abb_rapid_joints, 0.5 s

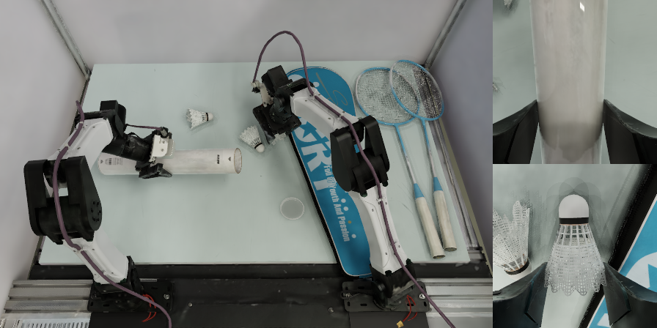R joints 27 137 115 -47 -1 -3, 461 -65 27, 32 19 -93, 50 -87 0, 56. L joints 5 99 68 -57 50 104, 327 226 100, 10 -77 -63, -97 7 -23, 63. Camera -183 3 947, 51 2 -86, 0 -100 -2
T_ROB_R: MoveAbsJ [27.0,137.0,115.3,-46.9,-1.4,-2.6], vmax, fine, tool0;
T_ROB_R: g_MoveTo 55.6;
T_ROB_L: MoveAbsJ [5.5,98.9,68.1,-57.1,50.2,104.4], vmax, fine, tool0;
T_ROB_L: g_MoveTo 63.4;

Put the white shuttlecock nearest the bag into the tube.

T_ROB_R: MoveAbsJ [28.7,121.7,110.7,-58.0,-4.6,-11.1], vmax, fine, tool0;
T_ROB_R: g_MoveTo 52.1;
T_ROB_L: g_MoveTo 47.8;
